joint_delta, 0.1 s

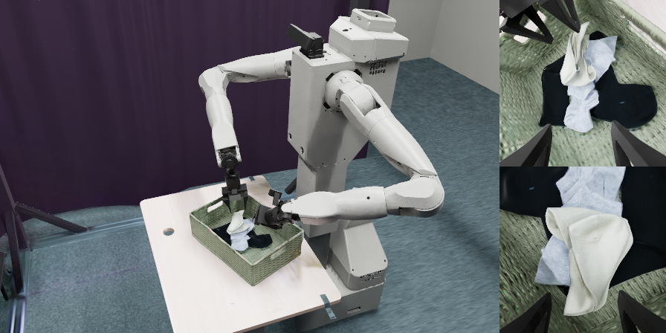R joints -79 -23 109 101 -87 -54 -5, 439 111 100, -6 27 -96, 96 -24 -13, 56. L joints -22 73 -3 -118 5 -12 46, 405 272 157, 21 -70 -68, -87 18 -46, 49. Camera 895 1494 1302, -28 -77 -56, -94 34 0

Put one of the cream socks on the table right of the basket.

R512513501481481502484501 L500500500500500500500499
